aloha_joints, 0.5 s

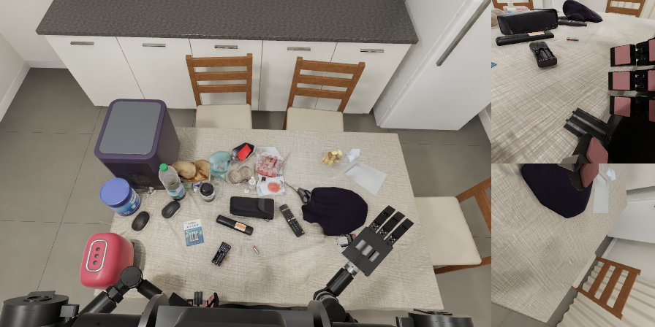R joints 96 -77 -132 -110 -91 86 64, 358 -476 277, 94 2 -33, 2 -100 0, 117, tips -37 84 167, 69 210 227, 65 238 202, 64 257 170. L joints 77 61 134 89 74 80 151, 110 183 28, -29 -14 -95, -15 98 -10, 55, tips -24 -98 159, -25 -153 166, -31 -175 143, -31 -194 116. Camera 79 -17 1371, 47 1 -88, 3 -100 0
[1.347, 1.064, 2.333, 1.558, 1.290, 1.403, 2.630, 0.45, -0.024, -0.098, 0.159, -0.025, -0.153, 0.166, -0.031, -0.175, 0.143, -0.031, -0.194, 0.116, 1.669, -1.349, -2.311, -1.922, -1.597, 1.497, 1.114, 1.00, -0.037, 0.084, 0.167, 0.069, 0.210, 0.227, 0.065, 0.238, 0.202, 0.064, 0.257, 0.170]

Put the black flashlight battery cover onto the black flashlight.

[1.342, 1.073, 2.341, 1.527, 1.289, 1.404, 2.652, 0.44, -0.024, -0.098, 0.159, -0.025, -0.153, 0.166, -0.031, -0.176, 0.143, -0.031, -0.194, 0.116, 1.669, -1.349, -2.311, -1.922, -1.597, 1.497, 1.114, 1.00, -0.037, 0.084, 0.167, 0.068, 0.210, 0.227, 0.065, 0.238, 0.202, 0.064, 0.257, 0.170]
